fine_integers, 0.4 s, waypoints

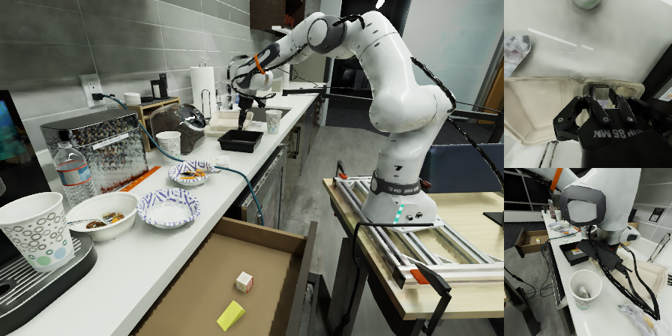R 477 -602 31, 21 -3 -98, 8 100 -1, 44. Camera 426 613 377, -1 -90 -43, -100 1 0
47684,-60153,3096,1221,29243,-252,4398

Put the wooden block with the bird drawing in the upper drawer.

47380,-59766,3120,1310,29292,-169,4443
